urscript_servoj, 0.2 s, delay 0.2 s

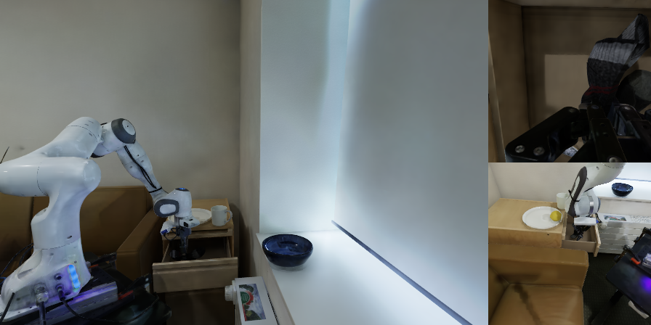R joints 45 60 -28 -112 62 153 13, 523 90 99, -2 -3 -100, 71 70 -4, 13. Camera -199 -850 737, 78 61 -14, 61 -79 0
servoj([0.7863, 1.0485, -0.4881, -1.9595, 1.0861, 2.6762, 0.2319])
rq_move(217)

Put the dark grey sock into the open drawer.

servoj([0.7312, 1.0881, -0.4431, -1.9102, 1.1298, 2.6996, 0.1664])
rq_move(255)
